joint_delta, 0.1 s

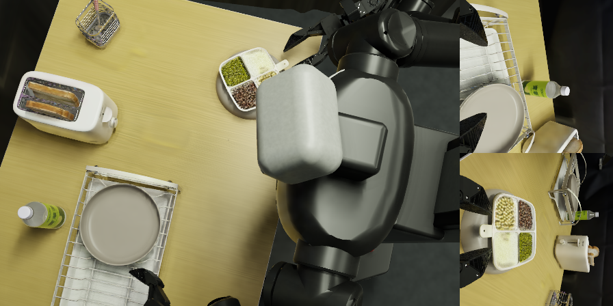R joints 57 -21 -26 -86 -26 -41 63, 123 -358 80, 71 60 -37, 65 -76 0, 49. L joints 19 9 29 -153 -14 74 -55, 377 340 232, 78 -21 -58, -25 -97 1, 92. Camera 157 181 1353, 5 -18 -98, -97 -25 0

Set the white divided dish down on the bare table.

R474504513523513497496499
